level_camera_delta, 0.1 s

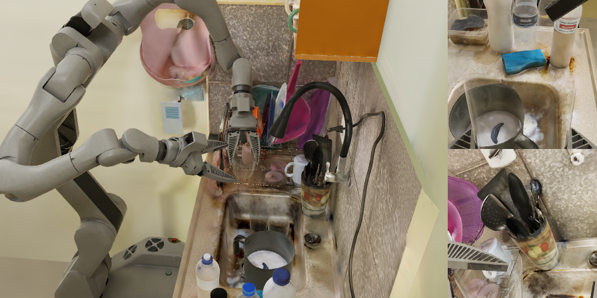R 15 811 1111, 78 47 41, 21 43 -88, 113. L 67 879 1207, 1 64 -77, -100 0 -1, 75. Camera 1246, 0 56 83, 100 0 0

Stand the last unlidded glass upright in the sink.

R513503542501494496507 L500500500500500500459
